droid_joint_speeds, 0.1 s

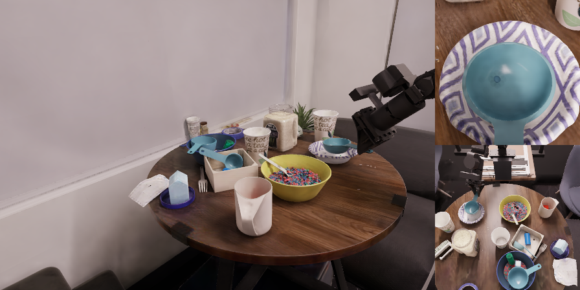R joints -19 102 63 -7 -2 -3, 418 -138 65, 67 -20 -72, -27 -96 2, 17. Camera 214 619 391, 68 -63 -38, -70 -71 -8

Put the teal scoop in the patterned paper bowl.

[-0.01, 0.00, 0.00, 0.00, -0.01, -0.01, 0.95]
